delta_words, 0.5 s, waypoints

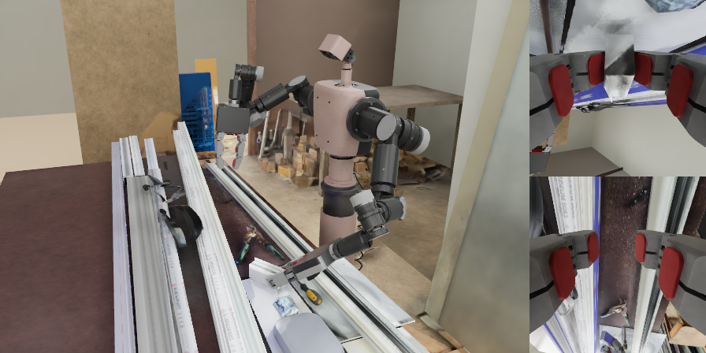R -162 684 1993, -10 97 -22, 93 17 33, 54. L 29 821 1311, -63 62 47, -61 -1 -80, 23. Camera 866, 0 34 94, 100 0 0

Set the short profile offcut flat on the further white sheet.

R right 0 open 2 L down 9 near 2 tipaway 0 open 24
